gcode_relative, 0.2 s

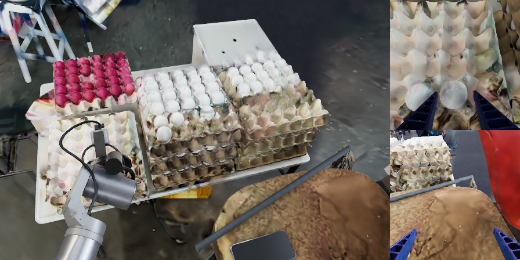R 334 -318 272, 92 26 -29, 26 -97 -3, 103. L 550 487 167, 65 27 -71, 38 -92 0, 51. Camera 126 224 953, 60 2 -80, 12 -99 6

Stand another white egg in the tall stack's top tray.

T2 G91 G1 X0.2 Y0.1 Z-4.0 A0.0 B0.0 C0.0 S50.8
